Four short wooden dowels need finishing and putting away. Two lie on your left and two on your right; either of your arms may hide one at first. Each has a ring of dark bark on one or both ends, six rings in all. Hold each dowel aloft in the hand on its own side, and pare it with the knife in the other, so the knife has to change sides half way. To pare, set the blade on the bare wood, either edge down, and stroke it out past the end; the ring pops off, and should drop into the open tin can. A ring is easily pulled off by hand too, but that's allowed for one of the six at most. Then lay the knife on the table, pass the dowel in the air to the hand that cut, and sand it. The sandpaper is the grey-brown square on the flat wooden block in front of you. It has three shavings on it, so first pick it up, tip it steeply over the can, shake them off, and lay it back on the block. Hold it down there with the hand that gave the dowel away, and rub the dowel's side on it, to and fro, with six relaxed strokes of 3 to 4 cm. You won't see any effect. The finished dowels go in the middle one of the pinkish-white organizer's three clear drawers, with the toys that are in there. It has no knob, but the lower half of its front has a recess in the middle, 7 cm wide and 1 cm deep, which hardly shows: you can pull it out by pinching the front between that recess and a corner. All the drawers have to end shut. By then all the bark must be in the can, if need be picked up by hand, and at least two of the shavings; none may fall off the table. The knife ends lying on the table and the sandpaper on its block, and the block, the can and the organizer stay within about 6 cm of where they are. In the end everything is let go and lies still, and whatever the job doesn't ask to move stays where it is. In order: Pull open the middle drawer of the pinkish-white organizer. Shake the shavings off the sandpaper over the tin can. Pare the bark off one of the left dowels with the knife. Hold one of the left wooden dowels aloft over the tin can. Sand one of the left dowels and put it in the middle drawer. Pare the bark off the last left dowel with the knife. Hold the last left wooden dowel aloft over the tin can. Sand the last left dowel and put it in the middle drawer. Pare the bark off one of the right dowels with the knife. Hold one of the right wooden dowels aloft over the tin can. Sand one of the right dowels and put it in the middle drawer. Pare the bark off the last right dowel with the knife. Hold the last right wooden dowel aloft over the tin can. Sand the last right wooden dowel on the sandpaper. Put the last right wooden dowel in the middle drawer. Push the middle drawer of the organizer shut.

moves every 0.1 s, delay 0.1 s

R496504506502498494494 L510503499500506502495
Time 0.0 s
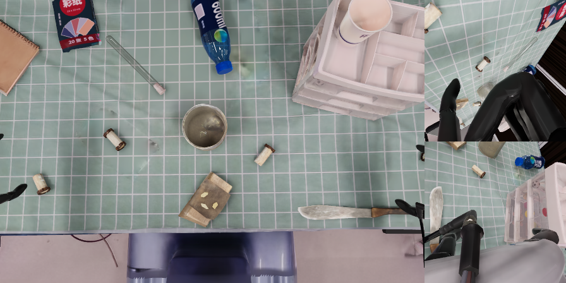C583 R591653252448573546510452587105e610586171 L396659256549570551488447584103e377592175

R491508513503496488494 L521506498501511505494
R484512521506493483500 L534510496501518508500
R481515525507491479500 L542513495501523509500
R478516526507490477500 L545514494501525510500
R477515527508490476500 L546515493501526511500
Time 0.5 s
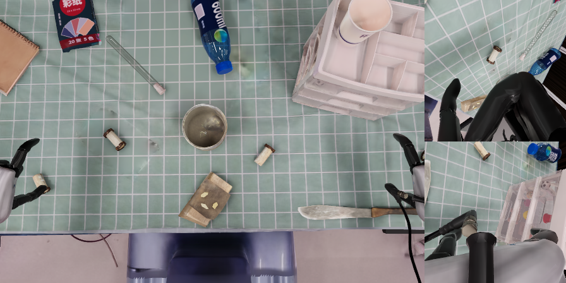C583 R585660262470582549481445581102e607594177 L413663255553577536523446581100e378594181

R477516526508490476500 L546514493502527511500
R476516525508489476500 L545514493502527511500
R477515523508489475500 L545515492502526510500
R476515521508489475500 L545515492502526510500
R476515519507488476500 L545515491502527510500
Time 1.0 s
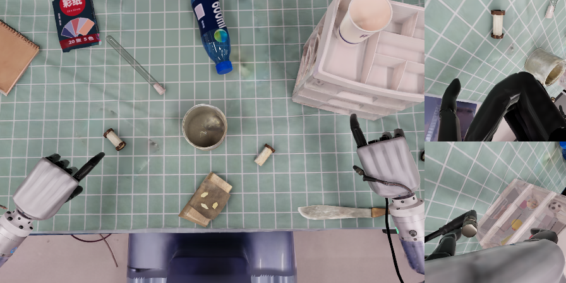C583 R574667274499580560442450565102e600604187 L436671252549586514567453557100e384595194

R477515519507488475500 L544514491502527510500
R477514519508488475500 L543514491502527510500
R476514517508488476500 L543514491503527510500
R477513516508488475500 L543513490503527510500
R477513516507488475500 L543513489503527510500
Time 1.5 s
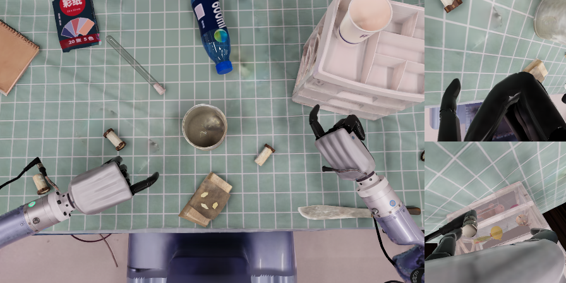C583 R564674283519565574413476543102e592610196 L458677248535594496593466516100e396594209

R478512515507488477500 L542513489504526511500
R479512514507488477500 L542513488504526511500
R483510511506490481500 L543512486503527511500
R486508509505492486500 L543512486504527511500
R492504505503496492500 L541511486505525511500
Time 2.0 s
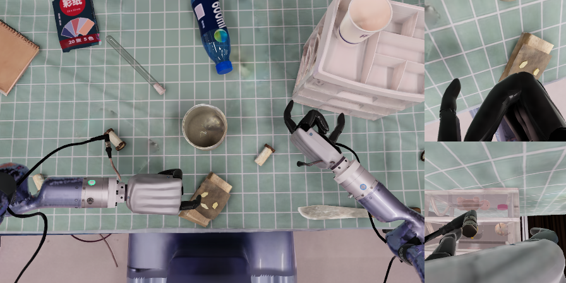C583 R555678290525546585403505525102e584613202 L481683242513599490594485469100e416591223

R496502501 L540510486505524511500
L532508488504520509500
L526506489504516507500
L512504494502508504500
L504502498
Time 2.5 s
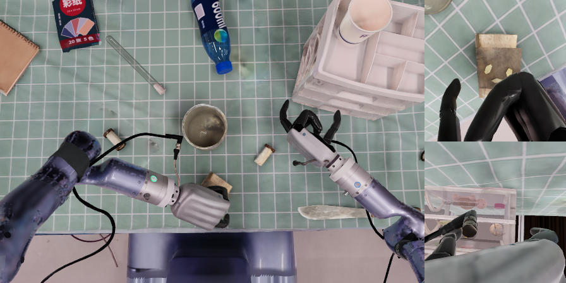C583 R554679290525545586403507524102e583614203 L496686237497600495581500442100e435589228

hold
hold
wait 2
R504502509498501499500 L499508500
R507503517497503498500 L499516500
R506501519498504497500 L499518499
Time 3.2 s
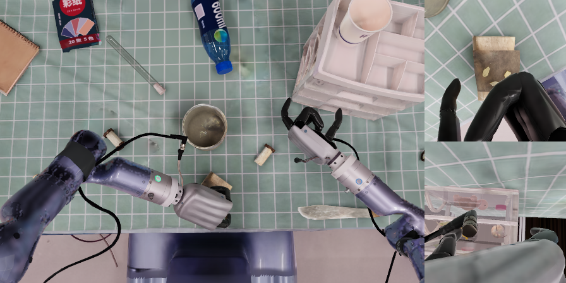C583 R556679294527546584404509526102e582614204 L495690237496600495581500442100e436592227

R503501515498503498500 L500517498
R501499509499502499460 L501514499
R500499503500501500460 L501513498
R499498501500500501460 L500507499500500500489
R501498501501500500460 L500502499500500500489
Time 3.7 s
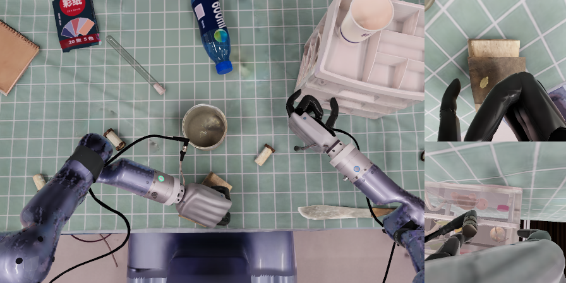C583 R556680297530548583405512528067e580613206 L495696237496600495581500442093e437600225

R501499501501501500460
R501499501501501500460
hold
hold
L500500500500500500492
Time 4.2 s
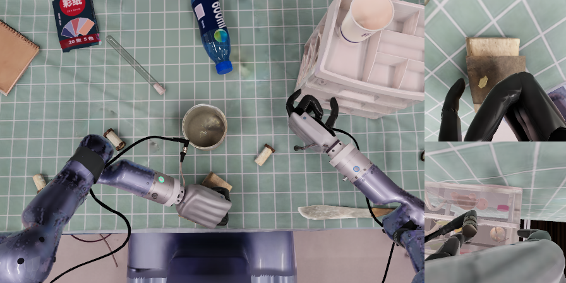C583 R556680298531547583405512529067e580613206 L495697237496600495581500442088e437601225

L500500501500500500492
hold
hold
hold
hold
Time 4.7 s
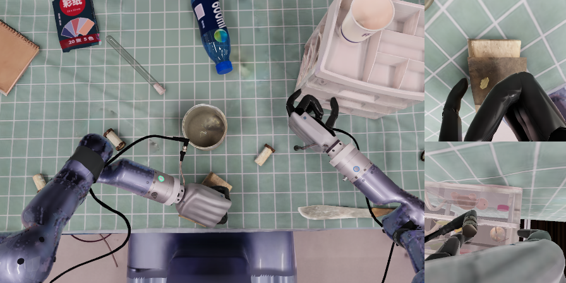C583 R556680298531547583405512529067e581614205 L495696237496600495581500442080e437601225

R497499489502497502490 L500500499500500500494
R494499478504494504490 L500500500500500500494
R490501469502495503490 L500500500500500500491
R487503466500497502490 L500500501500500500494
R487502466498499503490
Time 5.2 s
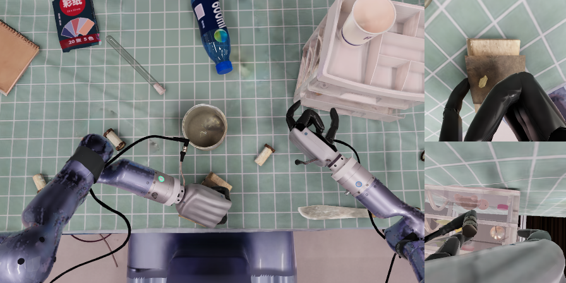C583 R554680288526543586403509524067e584614201 L495696237496600495581500442073e437600225

R489501467
R489501469 L500493500
R489501470 L500485500500500500507
R491501481 L500480502
R494501492 L500480503
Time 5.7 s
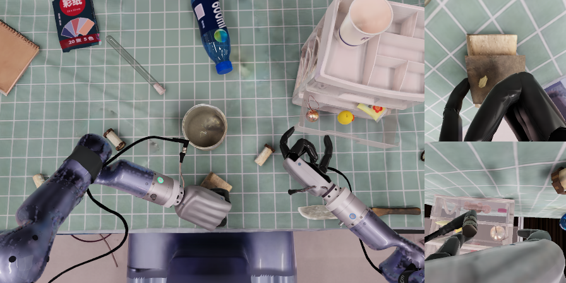C583 R551680274526544586404508525067e591609198 L495692236496600494581500442073e437597226

R495501497 L500488503
R495501497 L501495503
R495501497
R496501498
R497501498 L501499502
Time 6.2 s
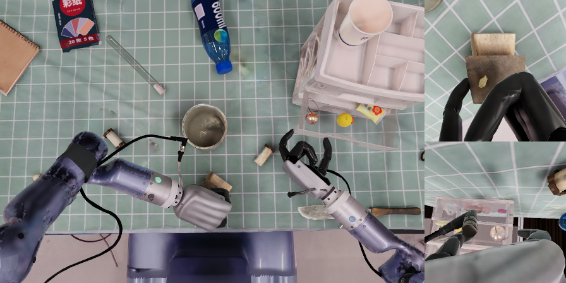C583 R551680274526545586403507525066e592609197 L495689236496600494581500442073e436592228

R497500499
R498500499
hold
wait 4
L498491510501496499500
L497481520501493498500
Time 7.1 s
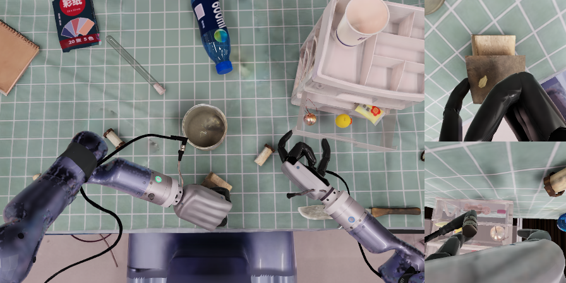C583 R551680274525545586403507524066e592609197 L495688238497600495582500443073e435590228

L496471534502489498500
L495467542503487498500
L496469552504485498500
L498473556505484498500
L499482561506483499500
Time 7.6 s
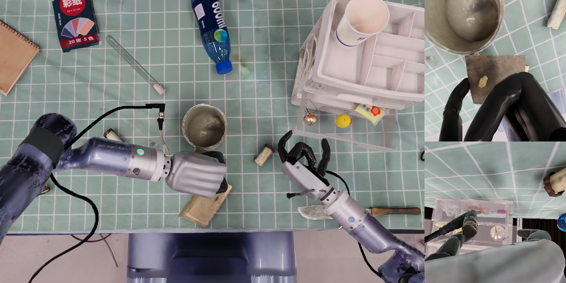C583 R551680274525545586403507524066e592609197 L493673260501600500593499464073e431583229

L500489563506483499500
L501497563507482499500
L502502560506480499500
L501503538512486499500
L501501517519493499500
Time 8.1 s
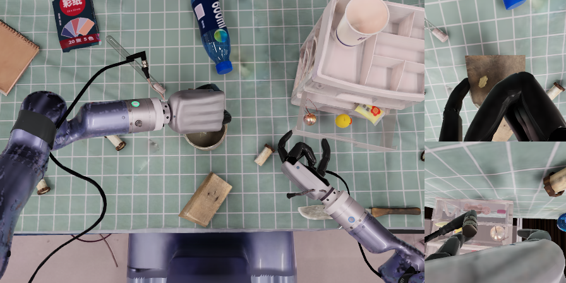C583 R551680274525545586403507524066e592609197 L493669292500598519600501494073e430587228

L499501498518496498500
L499498495520497497500
L499499492521498497500
L500500491520498497500
L501501490520499497500
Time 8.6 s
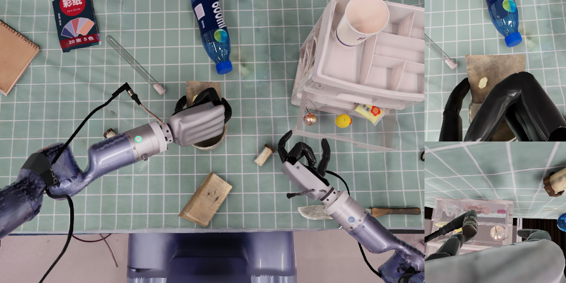C583 R551680274525545586403507524066e592609197 L492668291500581559600502497073e418592224

L502501490520499497500
L501500490521499497500
L502501489522500497500
L501501490522500497500
L502502489522500498500
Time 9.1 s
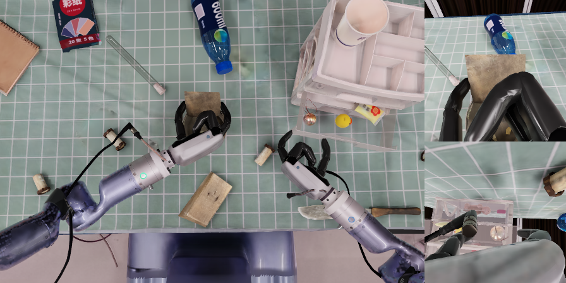C583 R551680274525545586403507524066e592609197 L492667288501550587600501498073e415610215

L502502490518501498500
L502503491514501499500
L502496495508500499500
L502491496
L501498498
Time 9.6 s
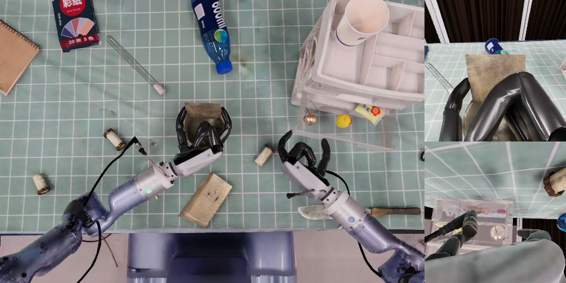C583 R551680274525545586403507524066e592609197 L493665285503530595600500497073e421621209

L498509501
L501503499
L504492496
L501498498
L498509501
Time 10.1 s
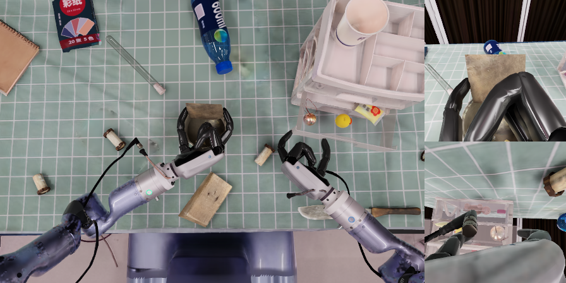C583 R551680274525545586403507524066e592609197 L492665285502530595600500498073e420620209

L501510499
L504504496
L503501497
L501501498
L501501498
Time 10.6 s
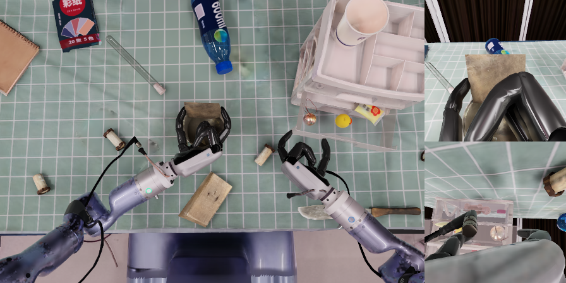C583 R550680274525545586403507524066e592609197 L492667285502530595600500498073e420620209

L502501498
L501501498
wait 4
L500498502493500501500
L500496504487500501500
L497491508481501502500
L497489507476503502500
L497488494476510504500
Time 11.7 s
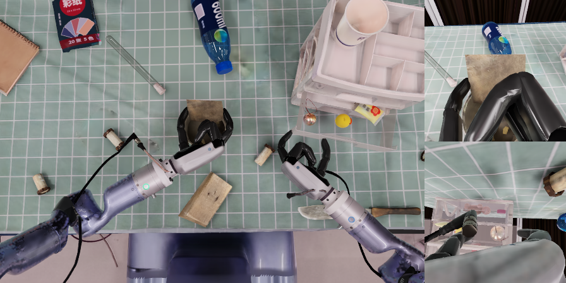C583 R550680274525545586403507524066e592609197 L493666285505556583600499495073e414608215

L496490483478515506500
L495497469480517508500
L497502460480517508500
L499514452479517508500
L500522450479516509500
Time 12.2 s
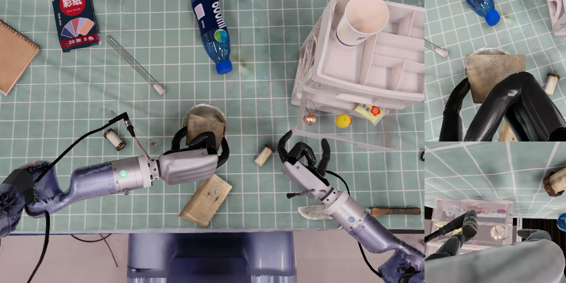C583 R550680274525545586403507524066e592609197 L493667267516587547595499468073e415586224

L501530449478515511500
L503533449478515511500
L504536452479514513500
L504538456480512514500
L504535471486509510500
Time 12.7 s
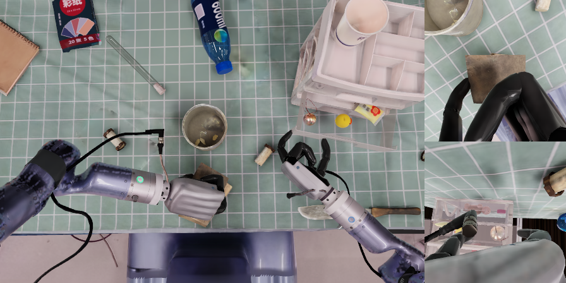C583 R550680274525545586403507524066e592609197 L494685242502600503585500447073e429588228

L502534482492507507500
L501526493497503503500
L501518497
L500509500
L501503500
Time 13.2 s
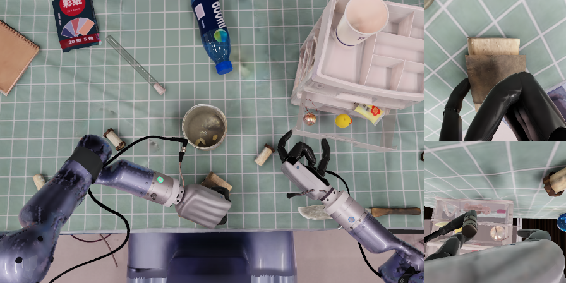C583 R550680274525545586403507524066e592609197 L495696237497600495582500442073e437600225

L500500501
hold
hold
R499500495 L500500501500500500525
R498500490 L500500501500500500525
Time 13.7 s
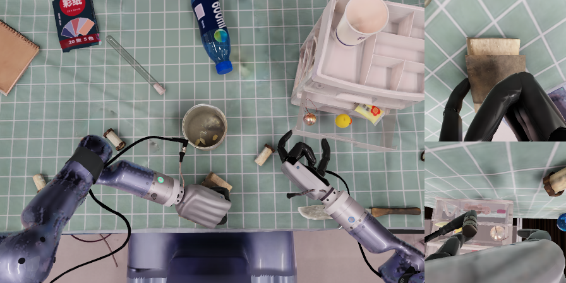C583 R550680273525545586403507524066e592609197 L495696237497600495582500442076e437600225

R499501493 L500500500500500500510
R501501498
R501500499499500500537 L499489501499499500500
R501500499500500499537 L499478502
R501501500500500499524 L492477511497490499500
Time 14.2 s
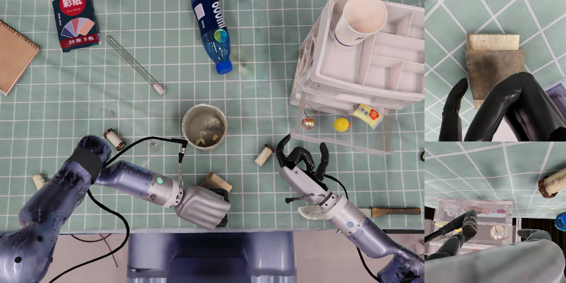C583 R549679271524545586403507523087e593609196 L494693236496600494582499442085e435598226

R503503500499501499507 L486482516494482499500
R500502489 L474490522492477500500
R496501478 L469492525491475499500
R501503475496504505500 L463496528492474500462
R507504477492508509500 L462497529492473500462
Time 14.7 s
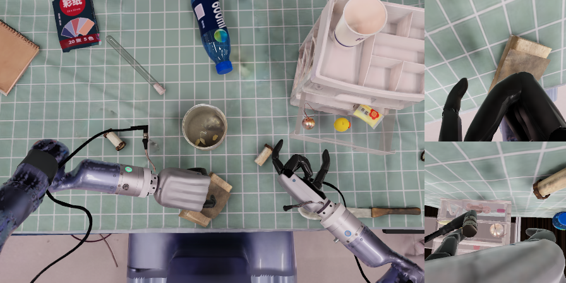C583 R548679265525547585403505526090e595608193 L481687246503598479597493479070e423590226

R516503478489513513500 L460498530493473500486
R521503478487516516500 L458499529494473500500
R528504479487519517460 L457499528493473501500
R531503480487519517460 L457499528493473501500
R533504480487519516482 L456499529494474500500
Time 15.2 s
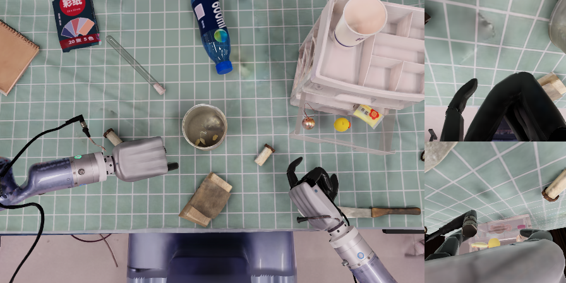C583 R559681254528572563416488552054e601605184 L460687259515594470596494528050e410588222

R534503480487520515500 L455500528494473500500
R534504479487520515500 L456500527495474501500
R534505479487520515500 L459498525495475501500
R533505479487520514500 L467498520496480500500
R533505479487521514500 L473499517496485500500
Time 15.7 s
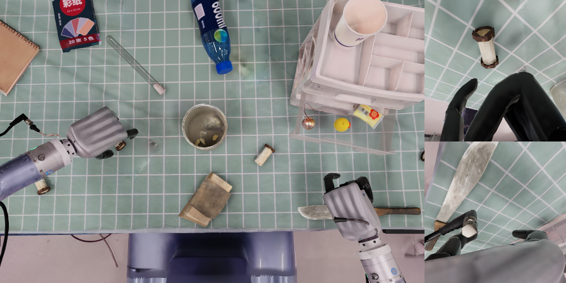C583 R576683244522592534444484581054e607598175 L439688271528591470575499566050e402586218

R532506479487521514500 L486499510498492500500
R532507478488522513500 L494499505
R530508479488521512500
R528509479489520512500
R522507483491517510500
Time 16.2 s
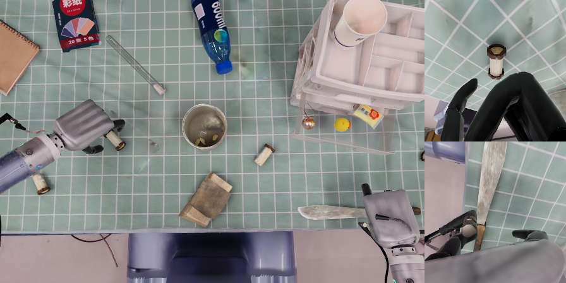C583 R591686234506600507482494598054e610590171 L435688273530591470570500571050e401585217

R517506486492513508500
R508503492496507504500
R503501497
R498501499
hold
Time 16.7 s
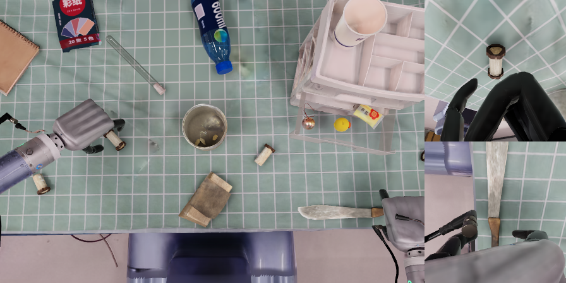C583 R596688231500600500495500600054e610587170 L435688273530591470570500571050e401586217

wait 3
R499508499 L500507500
R499516499 L500515500
R499519499 L501520499
R499519498 L502520498
R499518498 L502518498
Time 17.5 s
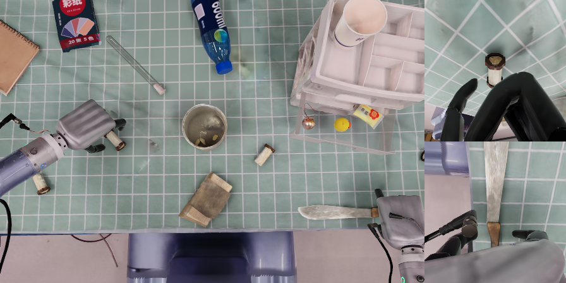C583 R596694231500600501495499600053e609592170 L435694274530591471570500572050e402591216

R499516498 L502517498
R499509498499500500460 L501510498500501500460
R500504498499500500460 L501504497500501500460
R500501499499500500479 L501501499500501500479
R500501499500500500484 L501501499500501500487
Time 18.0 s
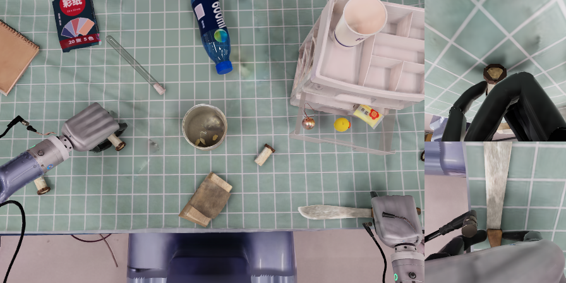C583 R596698231500600500495500600022e608596170 L435697274530591471570500571019e403596216

R500501499500500500484 L501501499499500500487
R500501499499500500484 L501501498499500500487
R500490499 L501490499
R500479499 L501478500
R501471502 L499470503
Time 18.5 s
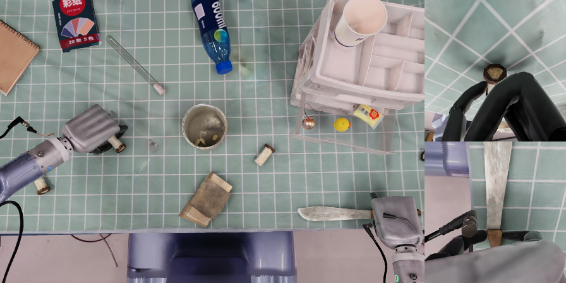C583 R595695230499600498495502600022e609593170 L436694272530591469571501571019e403593216

R502470503 L499470504
R502481504 L499482502
R502493503 L499493502
R500498502
R500498502
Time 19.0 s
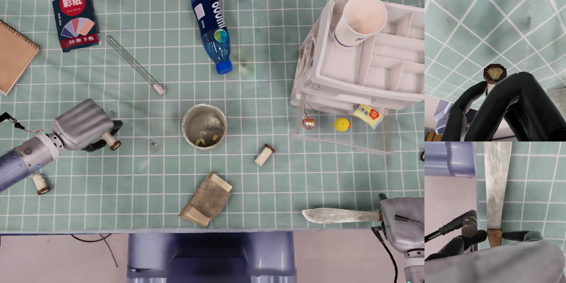C583 R596688230500600499495501600022e611586170 L435687273530591470570500571019e401584217

R500498502
R501498502
R501498502
R500499502
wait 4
R491495507504495497490 L505498500497496496490
R482490513507490494490 L510496501493492493490
R471486519510485491490 L515493502489487489490
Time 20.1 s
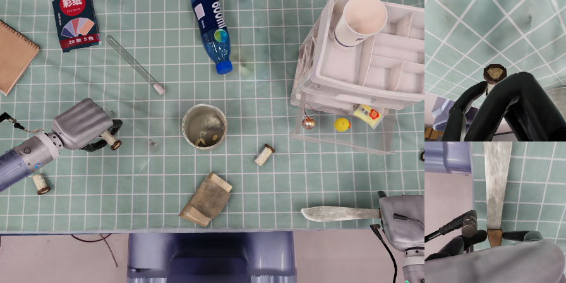C583 R592685233505600505488496599022e610588171 L437686273536587467566501575019e401584217

R464483524512481488490 L519490503486484487490
R459479526514479488490 L520490503485482486490
R459478526515479488490 L520490503485482485490
R460479525515478487490 L520490502484482484490
R459479524515478487490 L520490503484482485490
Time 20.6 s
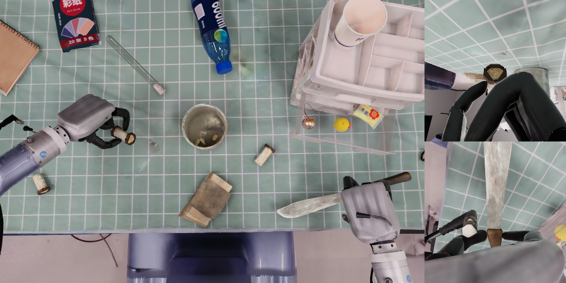C583 R573675246520592534451479584022e608594176 L447681275570562464539509592019e403582219

R460478523515478488490 L520489503484483485490
R460477523515478488490 L520489503484483485490
R461477522515477487490 L519490503484483485490
R460477521515477487490 L520489503484483485490
R461478520515478487490 L519490503484483485490
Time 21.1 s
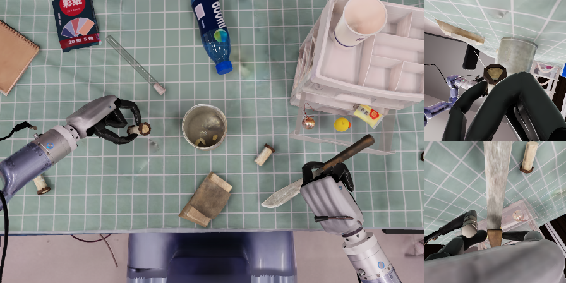C583 R552662258519573566417475551022e604595187 L457675277593528478514530594019e405580220

R461478519515478487490 L519489503483483484490
R461478519516478487490 L519489503483484484490
R461478518516478486490 L519489503483484485490
R462477517516478486490 L519489503483484485490
R462476517516478486490 L519489503483484485490
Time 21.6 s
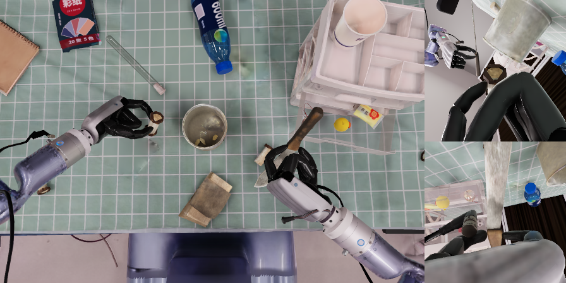C583 R532651267501548588401488508022e598590200 L467669279600495506498557582019e407578222

R463478517516479485490 L518489503482485484490
R463479517516479485490 L518489503482485484490
R463480516517480485490 L518490502483486485490
R463480515517480485490 L519489502482485484490
R461481513517480485490 L518489502482486484490
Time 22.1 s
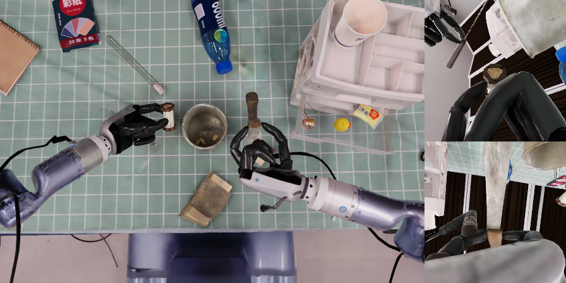C583 R512640275476523594405516472022e586582214 L476663282588473540499582558019e410577223

R461480513518480484490 L518490503482486484490
R458482509517481485490 L519492502483487484490
R456484507516481486490 L520493501482487484490
R462489505513485489490 L521497499482488484490
R468492503511488491490 L521500499483489484490
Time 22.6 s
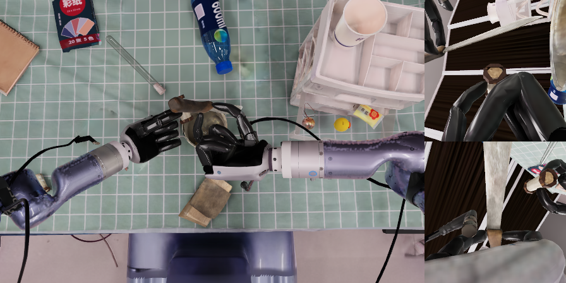C583 R491630280449504586425548454022e572575223 L484658284562468572515594529020e412577224

R483498500505493495490 L517503499486492487490
R495500500 L515504499490495490490
R501502500 L509502499495498495490
L505501498
R501501501
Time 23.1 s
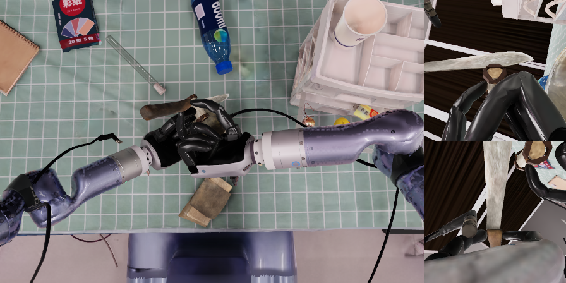C583 R487630279444502583430553451022e566574225 L490660284550472582527595516020e415580225

R501501501
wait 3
R497503498 L500501499501501500490
R492506495 L501501499502502501490
R490508493500501501490
R488507493
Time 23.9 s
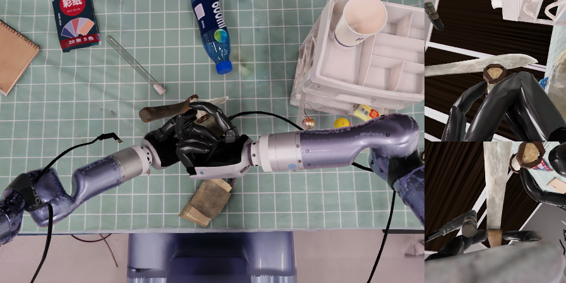C583 R485632278445502583430553452022e567573224 L490660284551471581527595517020e415580225

R497503491
R505499487
R509498483 L501498500
R509499483 L500498501
R512496489
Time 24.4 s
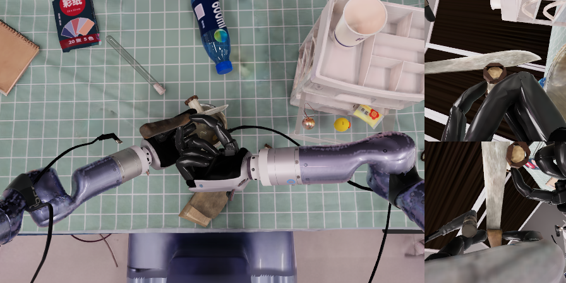C583 R487633272445502584430553452022e570571223 L490660284552471580527595517020e415580225

R515492495
R511494500 L506501489
R503499499 L512501479
L513501475497499498490
L512501476497498498490
